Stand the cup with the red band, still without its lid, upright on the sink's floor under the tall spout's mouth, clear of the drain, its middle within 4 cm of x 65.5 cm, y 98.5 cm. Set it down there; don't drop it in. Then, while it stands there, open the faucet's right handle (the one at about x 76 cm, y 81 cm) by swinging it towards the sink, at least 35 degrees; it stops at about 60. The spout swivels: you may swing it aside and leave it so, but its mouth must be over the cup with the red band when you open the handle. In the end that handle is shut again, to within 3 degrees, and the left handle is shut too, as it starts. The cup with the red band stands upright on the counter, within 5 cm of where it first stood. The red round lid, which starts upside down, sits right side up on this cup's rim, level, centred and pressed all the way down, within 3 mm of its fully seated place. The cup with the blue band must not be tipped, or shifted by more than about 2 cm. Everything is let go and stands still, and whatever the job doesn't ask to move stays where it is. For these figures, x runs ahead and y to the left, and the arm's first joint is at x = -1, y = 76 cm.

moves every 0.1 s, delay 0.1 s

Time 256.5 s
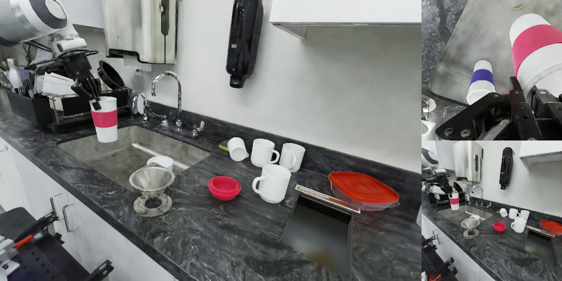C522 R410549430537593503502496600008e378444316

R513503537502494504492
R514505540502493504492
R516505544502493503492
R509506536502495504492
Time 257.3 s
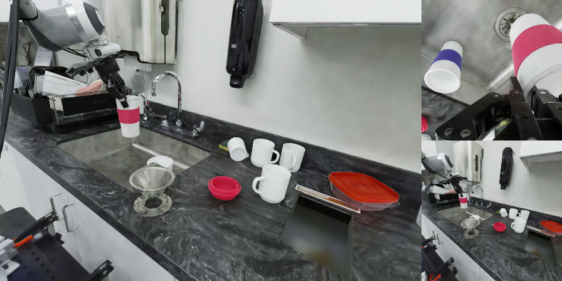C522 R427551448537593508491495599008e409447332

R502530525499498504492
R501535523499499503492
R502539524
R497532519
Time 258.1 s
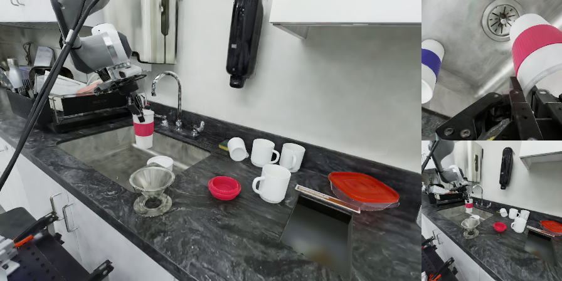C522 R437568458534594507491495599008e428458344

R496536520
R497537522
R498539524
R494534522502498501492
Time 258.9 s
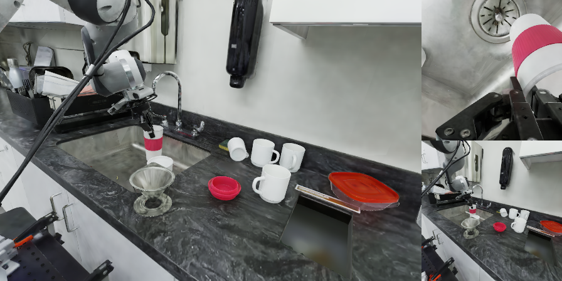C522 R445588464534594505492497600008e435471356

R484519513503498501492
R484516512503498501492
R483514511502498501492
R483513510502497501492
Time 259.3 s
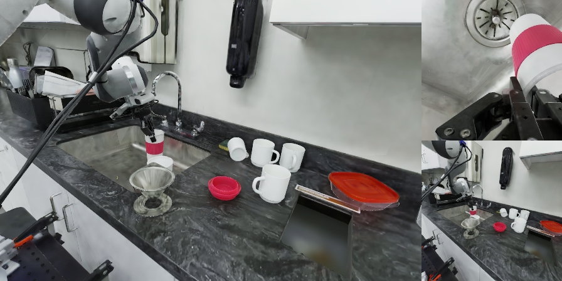C522 R446593466534594506492497600008e436474358

R483513510502497501492
R483513510502497501492
R482510509502497501492
R482508508502498500492
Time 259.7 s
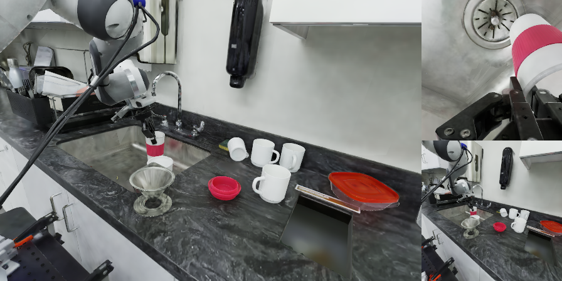C522 R446595467534594506492497600008e437476359

R481507507502498500492
R481507506502498501492
R481507505502497501492
R481507505502497501492
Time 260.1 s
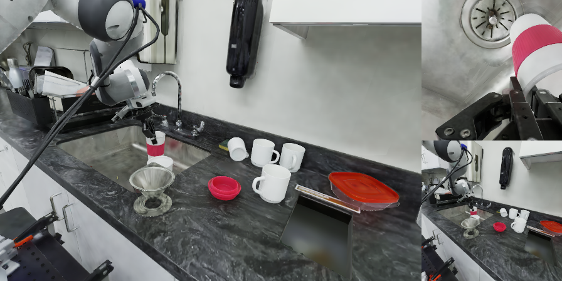C522 R446595468534594506492496600008e436476360

R482506503
R486506500
R492505498
R496505496
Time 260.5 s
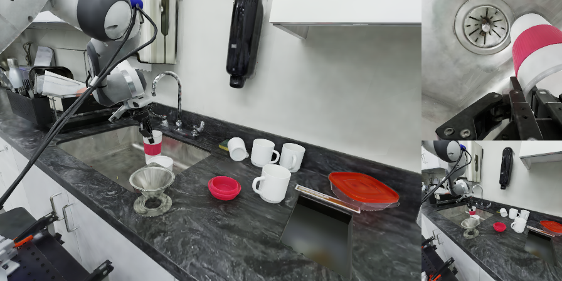C522 R442596470534594509490494599008e435476361

R499505495
R499505494
R499505494
R499505494
R499505494
R499505494
R499505494
R499505494
R499505494
R499505494499500501533
R499505494499500501533
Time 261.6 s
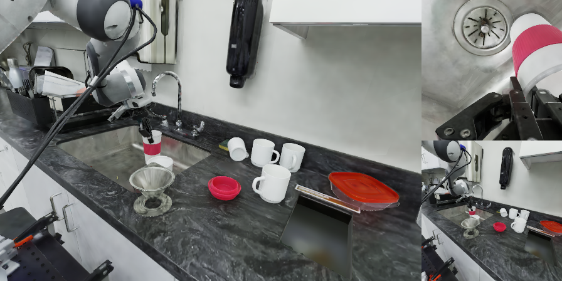C522 R442596470534594509489494599008e435476361

R499505494499500501533
R499503495499501501529
R500499498500501500520
R500496500500501500511
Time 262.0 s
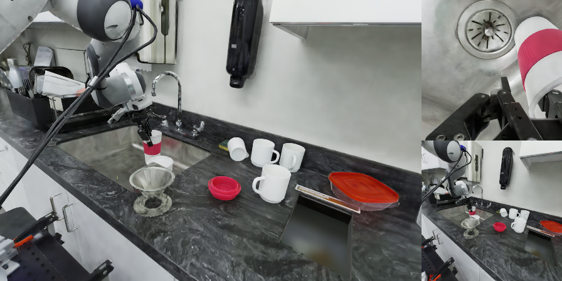C522 R442598468533594508489495599038e435477361

R500495501
R500495501
R500495501
R500495501
R500496501
R500496501
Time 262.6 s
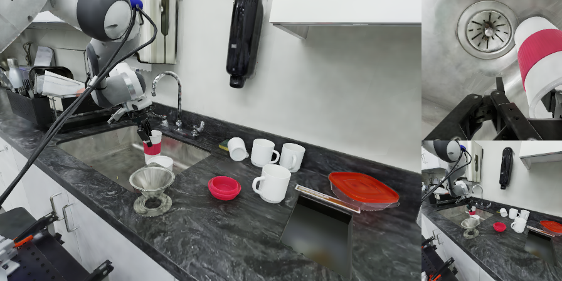C522 R441597468533594509490495599041e435476361

R501498500
hold
R495481497
R488463495
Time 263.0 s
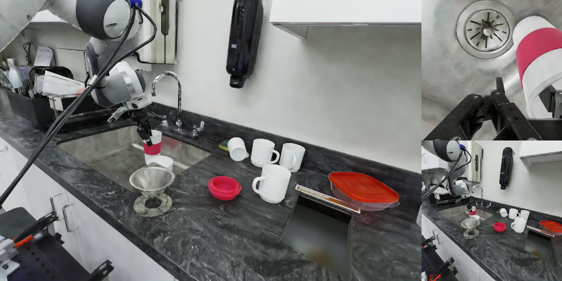C522 R441596469533594509490494599041e434475360

R494453488498493497500
R503450480496487494500
R517458469495480492500
R526466462494476490500
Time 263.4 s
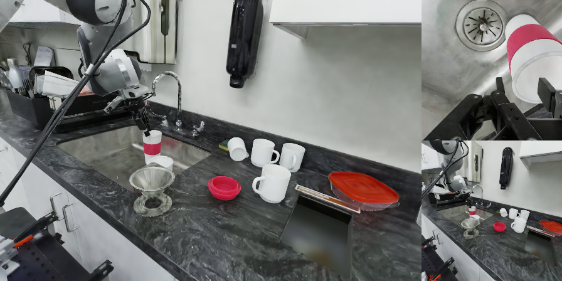C522 R440582469535593512482495598041e432468355

R531472460494474490500
R531475461494472490500
R532476466495471490500
R533476470495471489500
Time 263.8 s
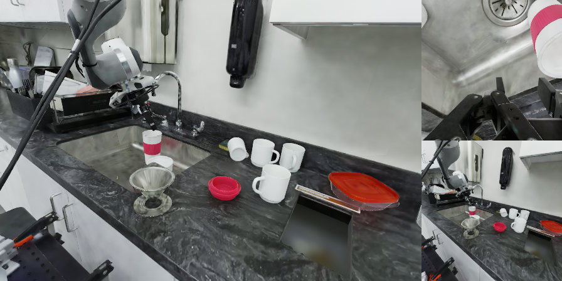C522 R448575461539591514462502593041e430460347

R535476476496470488500
R537477480496470488500
R540479486496470488500
R542481491495470488500
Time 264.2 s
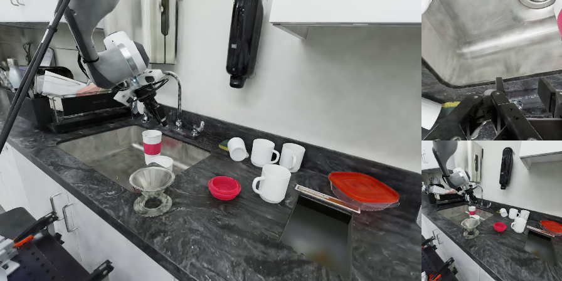C522 R459568455542588521440510579041e427454338

R530487495497477491500
R531490500497478492500
R534491504497477491500
R530493505497480492500
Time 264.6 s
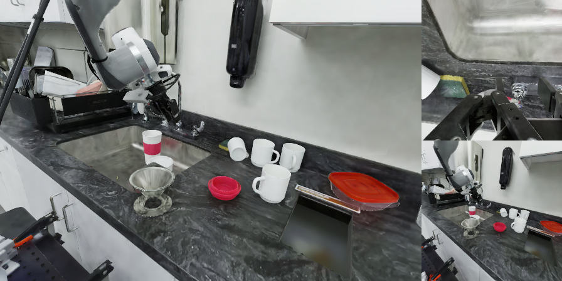C522 R471563454544585528424519562041e428453334

R536492509497479492500
R535492512498479493500
R535493515498480493500
R526498513499484495500
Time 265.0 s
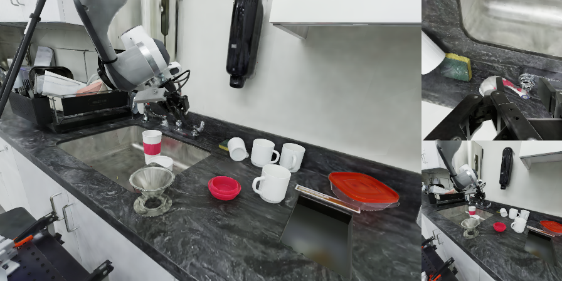C522 R480559454545583533416526548041e430453333

R522501513499486496500
R519502513500487497500
R519501513500487497500
R519501512500488497500
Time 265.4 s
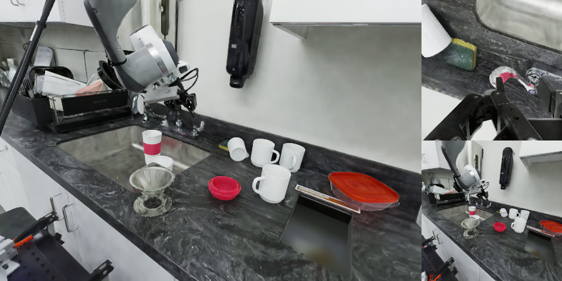C522 R486558456544583535413530539041e433455333

R517501511500489497500
R515502511500490497500
R513502511500491497500
R513502510500491497500
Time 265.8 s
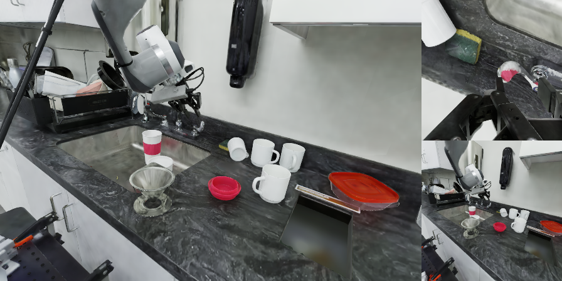C522 R489558457543582537411532534041e435456332

R513502510501491498500
R511502508501493498500
R509503507501494499500
R506504507501495499500
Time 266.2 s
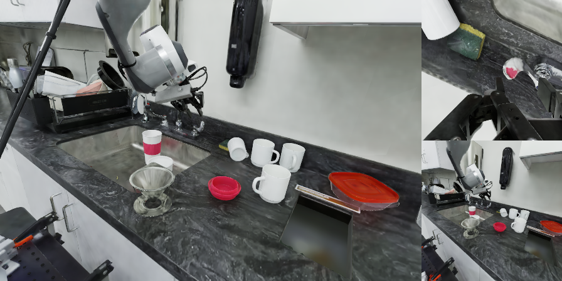C522 R491557458543582538411533530041e437457332

R504503507501495499500
R504503507501495499500
R504503506501496499500
R504504505501497499500
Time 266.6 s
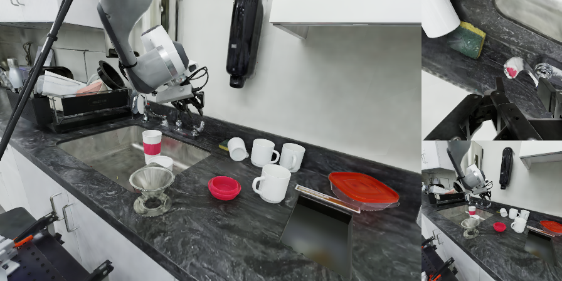C522 R492557458543582539410533529041e437457333

R503503504
R502502502
hold
hold
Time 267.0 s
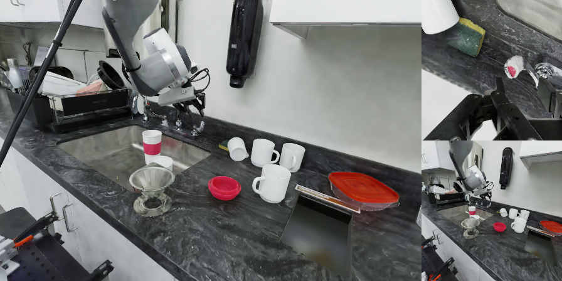C522 R493558459542581541410533527041e439458333

hold
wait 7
R505511505
R512523511
R512523512
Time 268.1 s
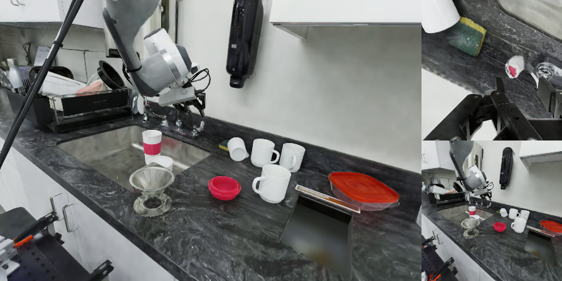C522 R494559459543581540410535526041e440459334

R512528516
R513530519
R509526517502501502495
R505522514502501502495
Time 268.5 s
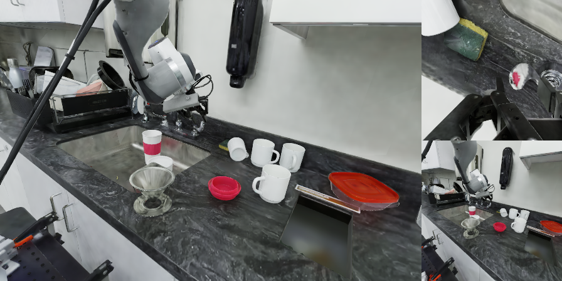C522 R497566462543581540410535525039e443463337

R494515508502501502491
R485509503501501502494
R477505501
R469505499
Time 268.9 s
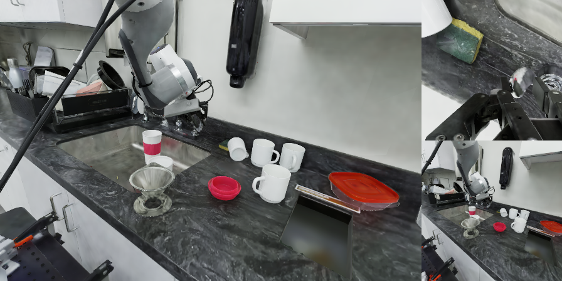C522 R496569463542581541410535525030e445465339

R466504498
R467502497
R472501496
R481500494
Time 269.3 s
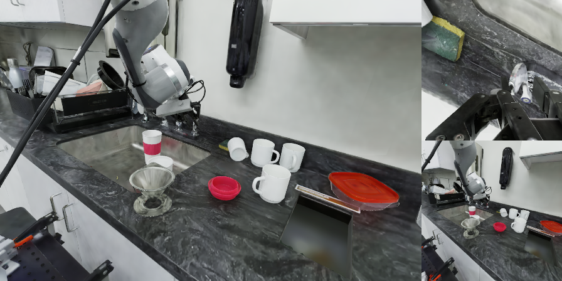C522 R487570465541581542409533525030e442464340

R485500494
R488501495
R488501496
R487501496
